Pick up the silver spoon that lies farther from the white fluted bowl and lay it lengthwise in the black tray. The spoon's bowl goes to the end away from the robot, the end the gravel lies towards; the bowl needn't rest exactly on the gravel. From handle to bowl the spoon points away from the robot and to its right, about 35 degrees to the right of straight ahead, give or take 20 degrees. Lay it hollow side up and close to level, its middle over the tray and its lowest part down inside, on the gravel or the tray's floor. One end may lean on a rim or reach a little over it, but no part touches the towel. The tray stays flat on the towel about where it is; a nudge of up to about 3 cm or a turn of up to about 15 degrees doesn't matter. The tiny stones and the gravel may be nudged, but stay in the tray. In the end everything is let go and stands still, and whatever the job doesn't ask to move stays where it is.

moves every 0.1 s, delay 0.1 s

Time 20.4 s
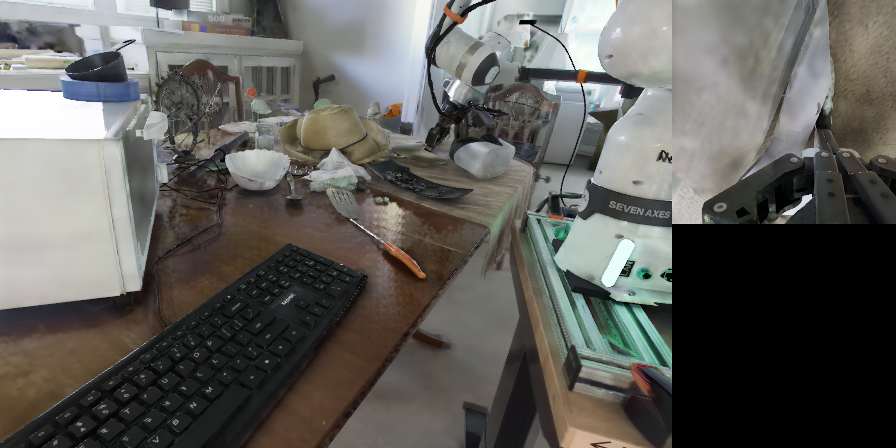C524 R569572536465593514447492415000e593434441

R504508475495501493500
R505508476495501495500
R506508476496501495500
R506508476496501495500
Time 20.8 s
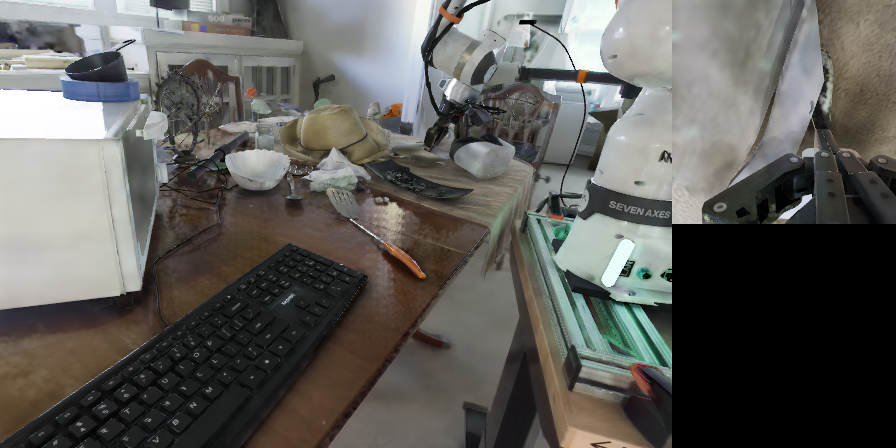C524 R569572536467594512447493416000e591434440

R506508477496501495500
R506508477496501495500
R506508477496501495500
R506508477496501495500
R506508477496501495500
R506508477496501495500
R506508477496501495500
R506508477496501495500
R500500500500500500500
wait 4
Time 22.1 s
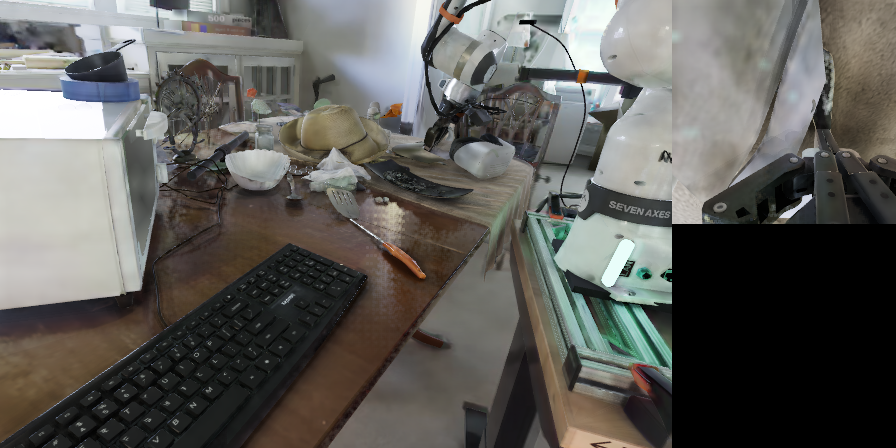C524 R569572536467594513447493415000e591434440

hold
R500502498
R500505498
R501505497
R501505495
R501505493
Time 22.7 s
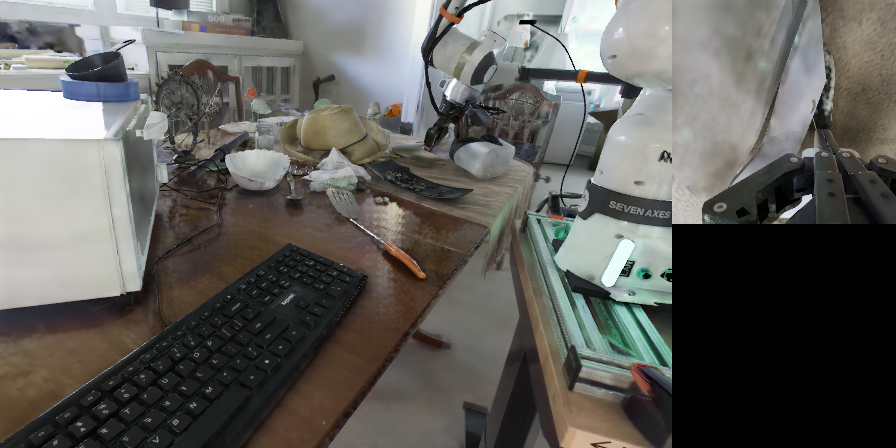C524 R569572536467593513447493415000e591434440

R501506492
R501506490
R502506488
R502506487
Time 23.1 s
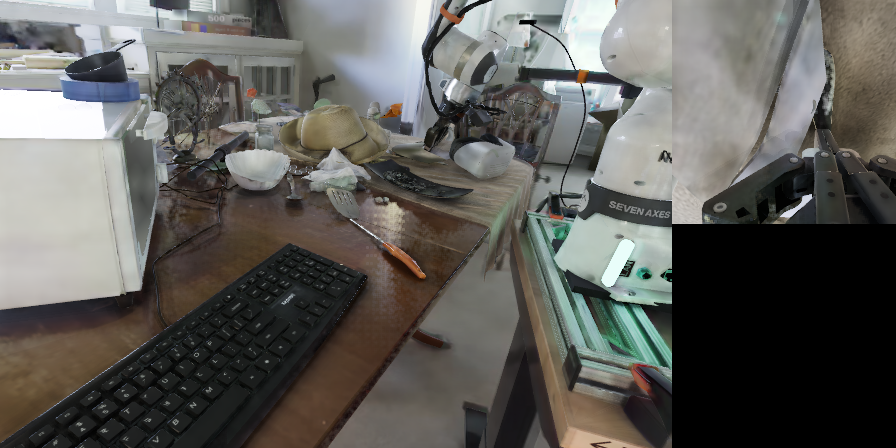C524 R569572536466593513447492415000e591434440

R502506485
R502505484
R502505482
R502505481
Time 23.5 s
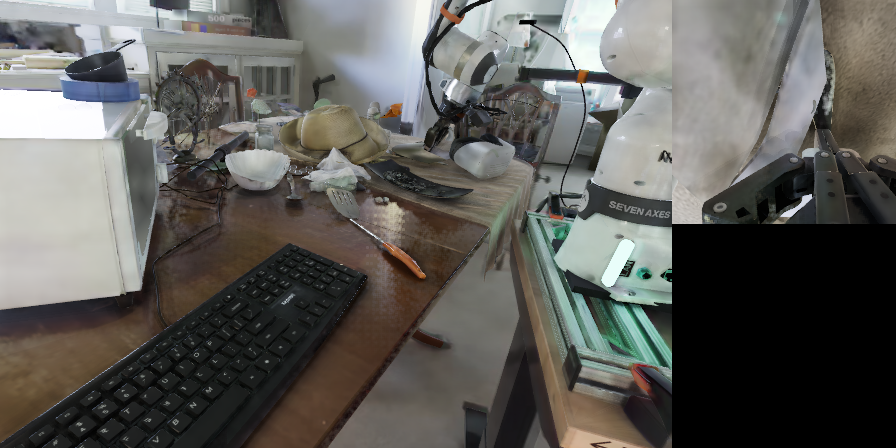C524 R569572536466593513447492415000e591434440

R502505479
R502504479
R503504478
R503504479
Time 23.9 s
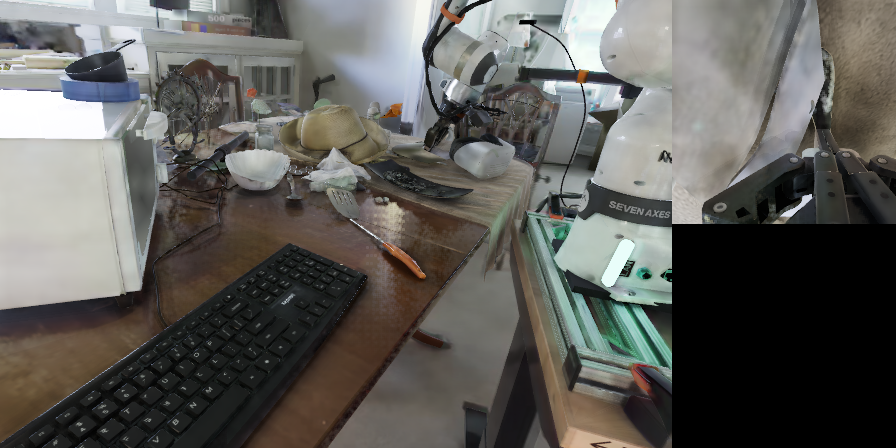C524 R569572536465593513447492415000e591434440

R503504480
R503504480
R504504481
R504504481
R504504481
R504504481
R504504481
R504504481
R504504481
R504504481
R504504482
R504504482
R504504481
R504504481
R504503480
R504503479
R503503479
R504503478
